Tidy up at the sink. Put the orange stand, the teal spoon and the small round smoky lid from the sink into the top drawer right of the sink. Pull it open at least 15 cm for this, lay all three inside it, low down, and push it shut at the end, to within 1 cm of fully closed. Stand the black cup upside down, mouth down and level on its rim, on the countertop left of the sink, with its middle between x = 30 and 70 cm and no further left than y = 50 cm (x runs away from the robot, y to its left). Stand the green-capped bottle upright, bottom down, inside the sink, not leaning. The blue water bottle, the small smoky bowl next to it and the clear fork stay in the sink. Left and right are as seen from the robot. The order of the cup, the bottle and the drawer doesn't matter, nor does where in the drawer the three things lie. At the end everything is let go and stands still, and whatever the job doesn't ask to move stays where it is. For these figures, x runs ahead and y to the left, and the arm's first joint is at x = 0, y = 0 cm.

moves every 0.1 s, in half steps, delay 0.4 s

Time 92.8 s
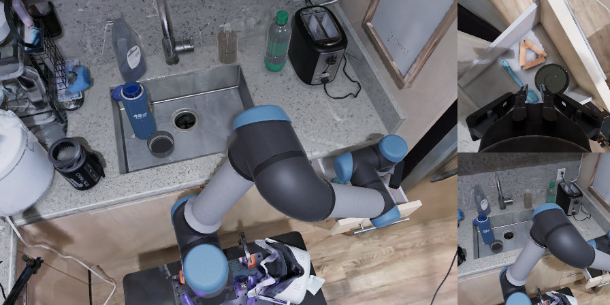C561 R615788379503600508464508407030

R558440395523562520500
R570418364529580528500
R563414364529578525500
R544434399522558519500
R521468451510528507500
R508492487502506503500
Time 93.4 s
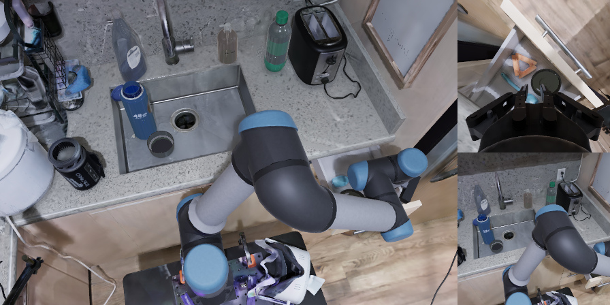C561 R622781367497598517441512420030

hold
hold
R500504497
R500504497
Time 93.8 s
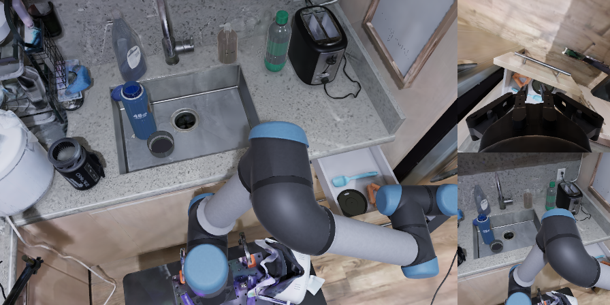C561 R629770351495595530418513444030

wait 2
R502532476507512510500
R507592430527538529500
R510640387546562548500
R506624395544558544500
R500564444524532525500
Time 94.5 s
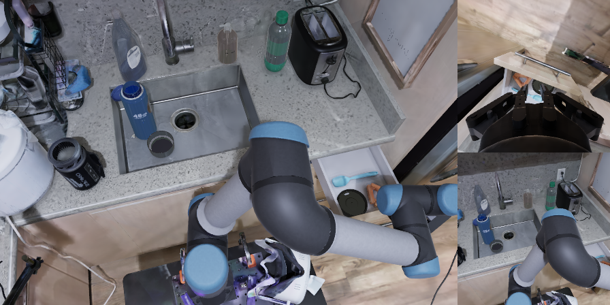C561 R629771351494595531418513444030

R496518485506508508500
R496502501
hold
hold
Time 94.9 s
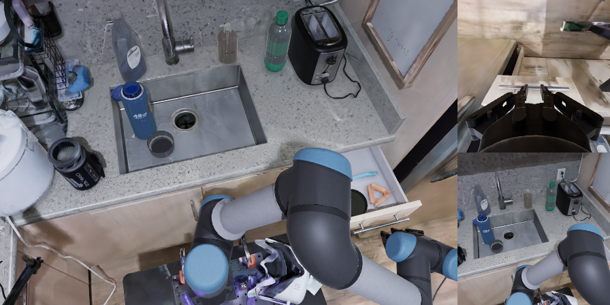C561 R630790334487583554403501474030

hold
R498512507
R497522510
R497530512
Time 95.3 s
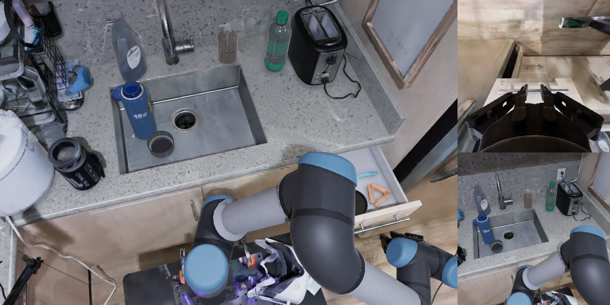C561 R630791333486582556403500476030

R497528512
R495528516
R496528518
R495522524
R493516528
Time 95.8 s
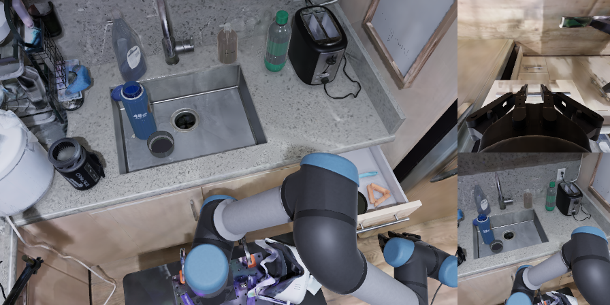C561 R630794334486582556403500476030

R491506532
R491504532
R493500533
R493500533
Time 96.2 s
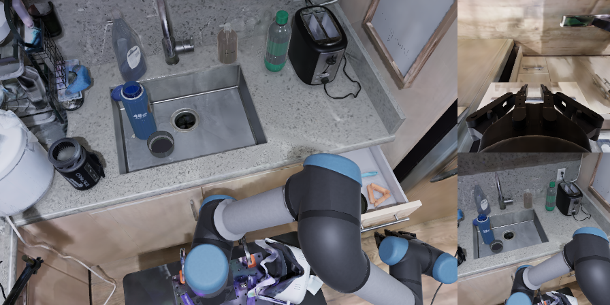C561 R629799337486582556403499476030

R493498533
R493498533
R493496533
R494496535
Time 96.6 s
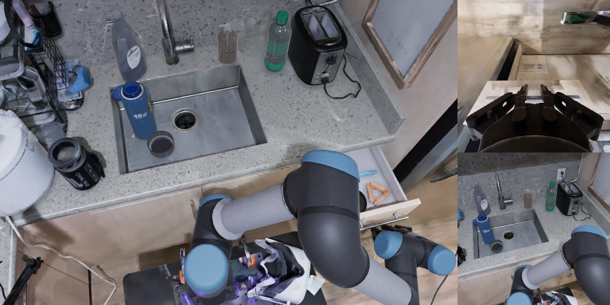C561 R628800343486582556403499476030

R494496535
R494496535
R493496533
R493496533
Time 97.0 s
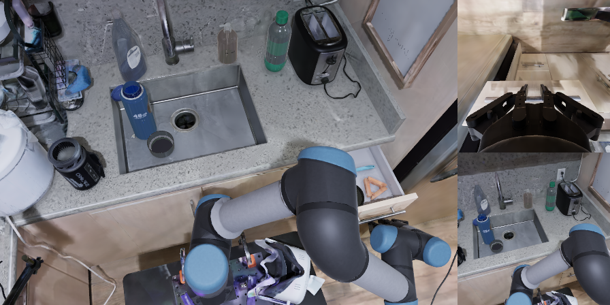C561 R626801349485582555403499476030

R493496533
R494494535
R494494535
R494494535
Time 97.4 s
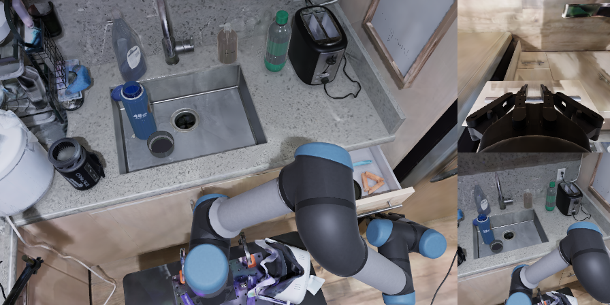C561 R625801354485582555403499476030

R494496535
R494496535
R494496535
R494496535
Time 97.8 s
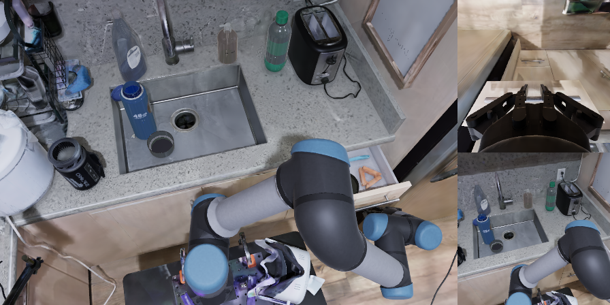C561 R623801360485582555403499476030

R494496535
R492496536
R492496536
R492496536
